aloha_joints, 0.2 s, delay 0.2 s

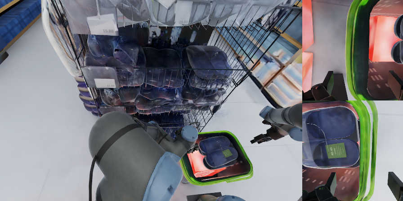R joints -139 -144 -83 -61 103 -57, 350 -835 510, -3 37 -93, 7 -93 -37, 77. L joints -140 -140 -97 -24 84 -57, 307 -316 525, 1 -19 -98, 8 -98 19, 80. Camera 41 -17 1399, 62 -11 -77, -9 -99 7
[-2.447, -2.441, -1.695, -0.420, 1.463, -0.987, 0.92, -2.431, -2.514, -1.450, -1.057, 1.792, -0.990, 0.88]

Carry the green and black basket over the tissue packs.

[-2.456, -2.504, -1.655, -0.396, 1.465, -0.996, 1.00, -2.433, -2.577, -1.421, -1.018, 1.786, -0.990, 1.00]
